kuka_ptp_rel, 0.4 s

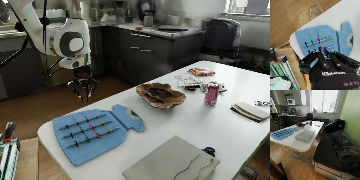R joints 33 10 10 -139 -2 149 142, 358 334 128, -1 0 -100, 99 -13 -1, 20. Camera 277 -510 572, 32 84 -44, 93 -36 0

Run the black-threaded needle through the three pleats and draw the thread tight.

PTP_REL {A1 -2.64, A2 -0.20, A3 -2.76, A4 -0.48, A5 0.46, A6 0.19, A7 -0.11}
GRIP(19.6)
